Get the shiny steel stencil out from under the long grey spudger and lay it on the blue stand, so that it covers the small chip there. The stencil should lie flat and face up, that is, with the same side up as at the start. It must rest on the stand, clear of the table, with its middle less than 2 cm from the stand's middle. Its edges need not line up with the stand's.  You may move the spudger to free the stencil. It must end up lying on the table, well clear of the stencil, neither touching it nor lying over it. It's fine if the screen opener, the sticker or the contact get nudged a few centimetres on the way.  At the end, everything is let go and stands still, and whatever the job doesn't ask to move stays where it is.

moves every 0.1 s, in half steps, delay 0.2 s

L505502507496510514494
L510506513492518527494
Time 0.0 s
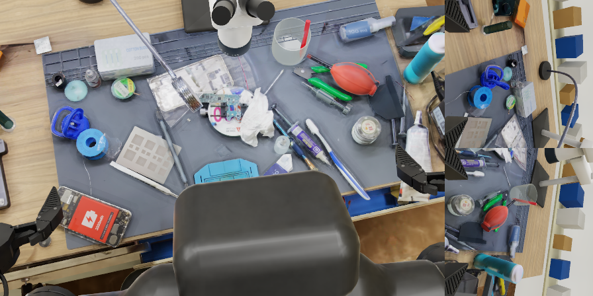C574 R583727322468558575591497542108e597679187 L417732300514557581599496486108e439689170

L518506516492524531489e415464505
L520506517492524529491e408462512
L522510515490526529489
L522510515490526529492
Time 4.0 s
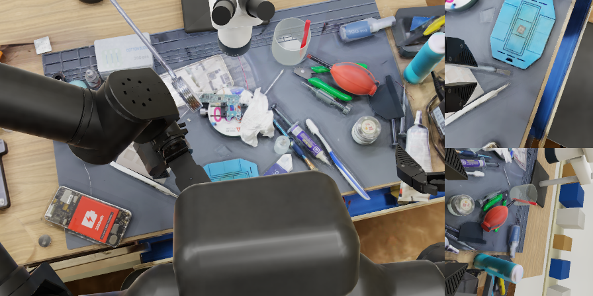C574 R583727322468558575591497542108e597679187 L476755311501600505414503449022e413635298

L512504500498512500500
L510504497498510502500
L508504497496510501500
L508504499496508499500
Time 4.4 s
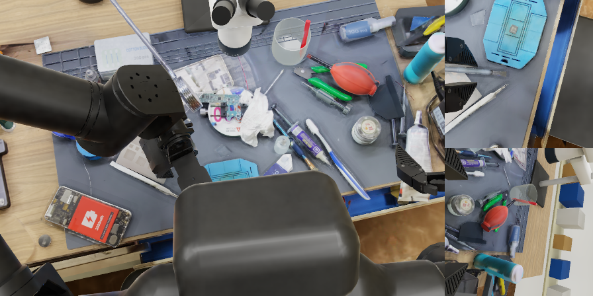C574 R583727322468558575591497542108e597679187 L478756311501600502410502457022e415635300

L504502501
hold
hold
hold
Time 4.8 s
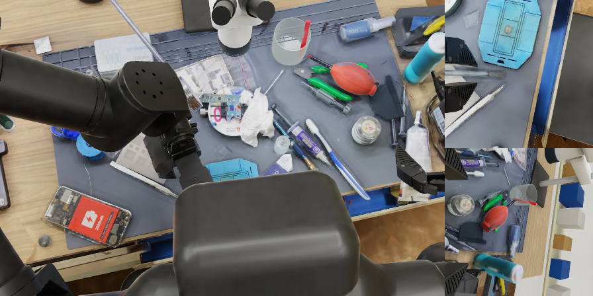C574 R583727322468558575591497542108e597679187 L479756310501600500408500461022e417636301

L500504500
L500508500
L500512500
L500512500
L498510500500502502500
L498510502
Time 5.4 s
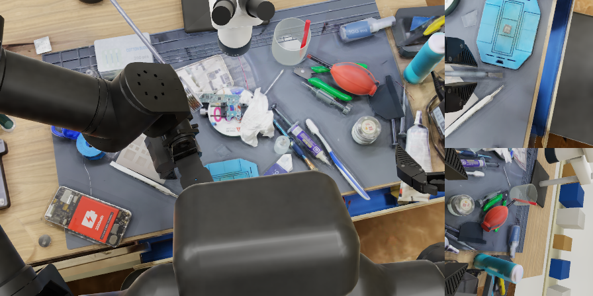C574 R583727322468558575591497542108e597679187 L480758310501600500408500462022e418636301

L498512500
L498512500
L498512500
L498512500
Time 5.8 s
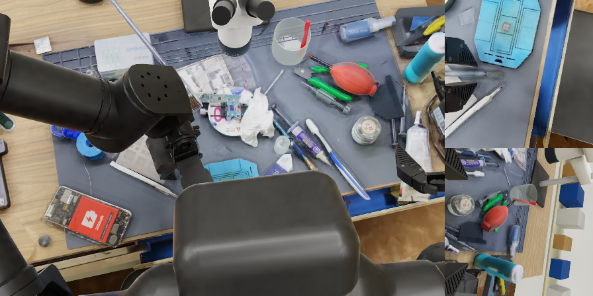C574 R583727322468558575591497542108e597679187 L479760310500600500407500463022e419638302

L498508500
L498508502
L500512502
L500510500
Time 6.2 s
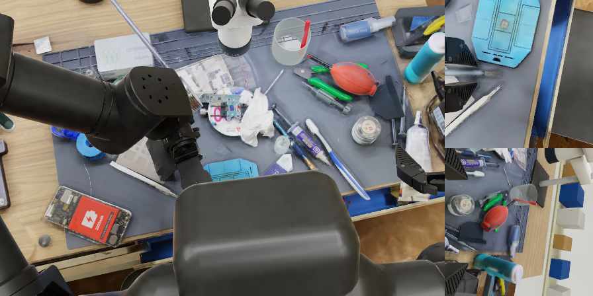C574 R583727322468558575591497542108e597679187 L479761310500600499407500463022e419639302

L498510500
L498510502
L498508502
L500500500
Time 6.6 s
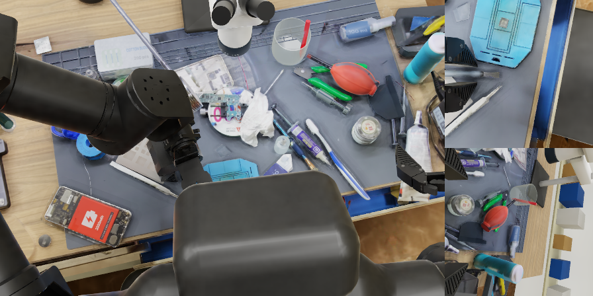C574 R583727322468558575591497542108e597679187 L479763310500600500407500463022e419640303

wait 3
L500500500500500500494
L500500500500500500494
L500500500500500500489
L500502500500500500490
L498502500500500500492
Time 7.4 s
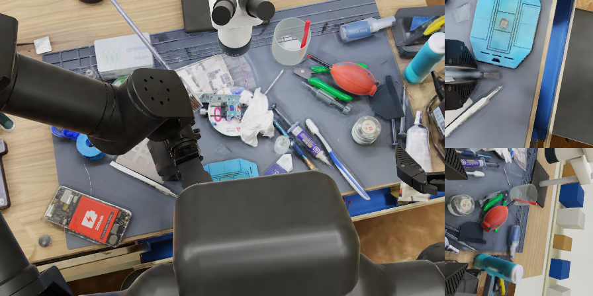C574 R583727322468558575591497542108e597679187 L480763310500600500407500463017e420640303

L498502500500500500494
L498502500500500500495
L498502500500500500495
L498502500500500500495
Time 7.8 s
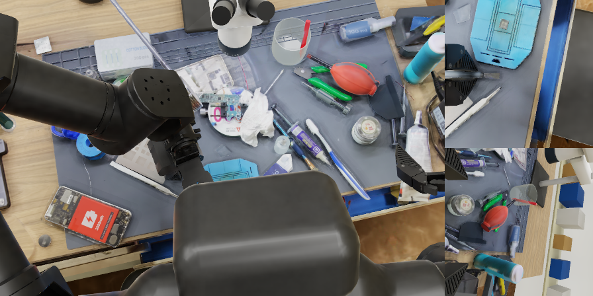C574 R583727322468558575591497542108e597679187 L480763310500600500407500463009e420640303

L498492500500500500504
L498482500
L498464500
L502450502
L503466504
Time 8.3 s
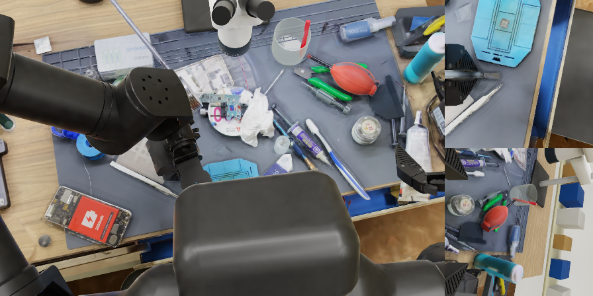C574 R583727322468558575591497542108e597679187 L479762310500600500407500462009e419639302

L503488504
hold
hold
hold
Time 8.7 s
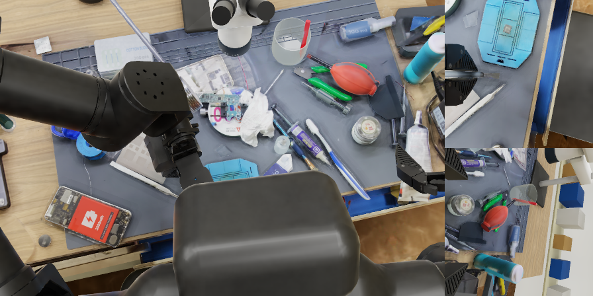C574 R583727322468558575591497542108e597679187 L479756310500600500407500463009e417635301

L496492498500494500500
L493486493500488500500
L484474486500478500500
L477468479500468500500
L477474479500464500500
L479484479500466500500
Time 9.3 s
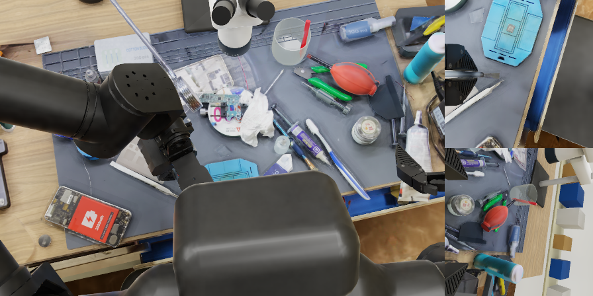C574 R583727322468558575591497542108e597679187 L477752307500600499413499451009e413634298

L479492479502466500500
L477496479502464500500
L477500475500464498500
L479502475500466498500
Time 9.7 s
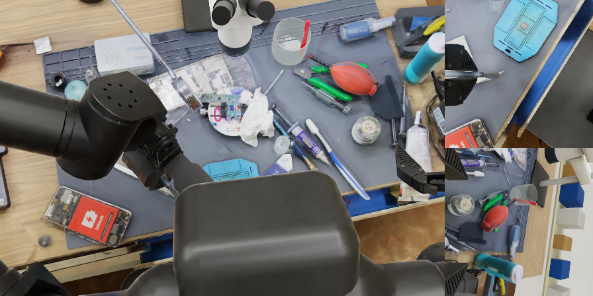C574 R583727322468558575591497542108e597679187 L471749303499600500429499429009e406634293

L479502475500466500500
L479502477500464500500
L480520479500470500500
L484536482500480498500
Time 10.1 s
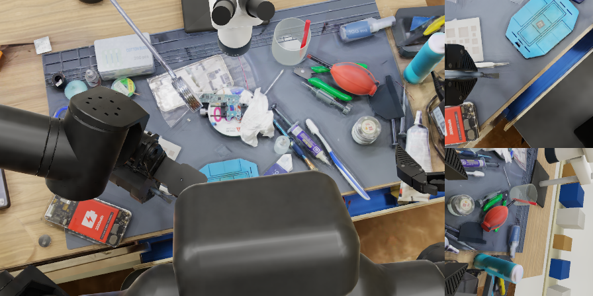C574 R583727322468558575591497542108e597679187 L466750299499600500450500413009e399639289

L488530482498488500500
L490526487498494502500
L497526494
L495528495498498500500
